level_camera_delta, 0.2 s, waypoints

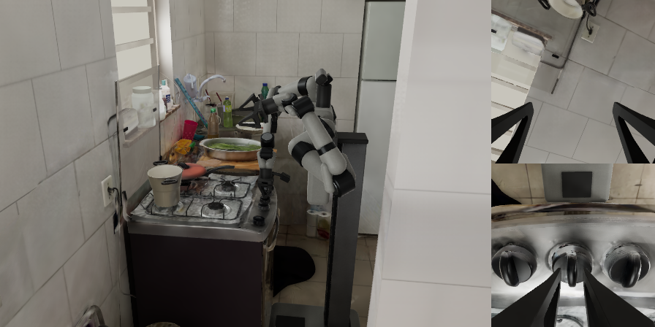R 92 816 1820, 1 100 0, -14 0 -99, 24. L -14 380 1549, -91 37 17, -2 38 -93, 89. Camera 832, 0 34 94, 100 0 0

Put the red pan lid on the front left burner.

R497499499499501501502 L500500500500500500501
